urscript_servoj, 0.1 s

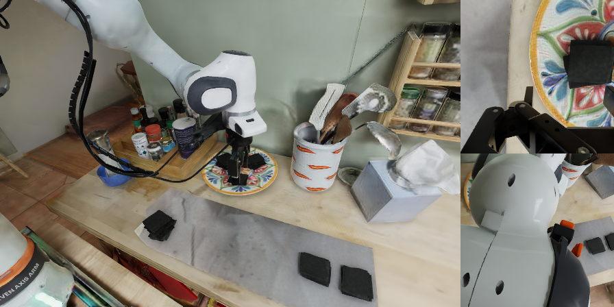R joints -4 20 -25 -122 10 137 42, 489 -274 67, -7 0 -100, 98 18 -7, 76. Camera 34 -536 524, 68 44 -58, 49 -87 -7
servoj([-0.0784, 0.3478, -0.4279, -2.1243, 0.1781, 2.3968, 0.7413])
rq_move(35)

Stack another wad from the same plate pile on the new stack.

servoj([-0.0298, 0.4148, -0.4010, -2.1052, 0.1882, 2.4563, 0.8388])
rq_move(37)
